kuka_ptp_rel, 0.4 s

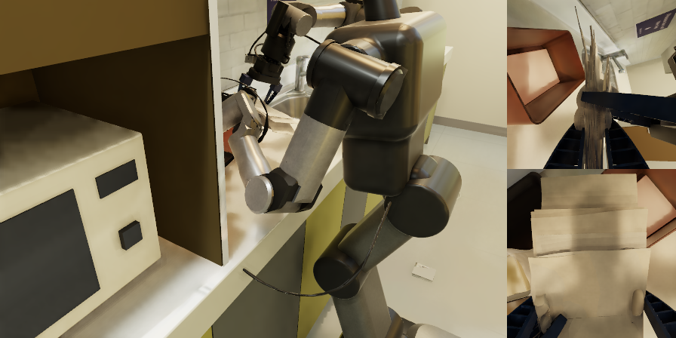R joints -84 -68 61 -117 -81 73 3, 419 -102 171, 36 21 -91, -31 -89 -33, 100. L joints -21 20 -14 -117 -114 -56 -126, 409 -62 180, 41 -88 -23, -18 -33 93, 17. Camera -229 878 554, 48 -74 -47, -84 -55 0

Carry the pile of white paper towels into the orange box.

R: PTP_REL {A1 -0.52, A2 2.26, A3 0.20, A4 8.28, A5 -1.25, A6 -0.45, A7 -6.45}
R: GRIP(87.9)
L: PTP_REL {A1 -6.20, A2 0.70, A3 -0.94, A4 8.05, A5 2.64, A6 2.33, A7 1.71}
L: GRIP(12.4)
